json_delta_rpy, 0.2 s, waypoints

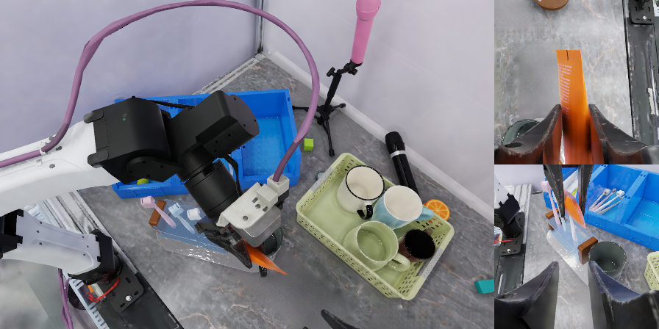R 212 -62 340, 9 100 -4, 99 -9 -7, 26. L 219 58 303, -4 -88 -48, -100 -1 10, 20. Camera 145 -3 767, 32 33 -89, 73 -69 0

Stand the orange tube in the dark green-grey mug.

{"right": {"position": {"x": -0.2, "y": -0.1, "z": -0.6}, "rotation": {"roll": -0.6, "pitch": -0.1, "yaw": -0.7}, "grip": 0.33}, "left": {"position": {"x": 5.0, "y": -29.5, "z": 18.2}, "rotation": {"roll": -4.3, "pitch": -4.1, "yaw": -7.5}, "grip": 0.00}}
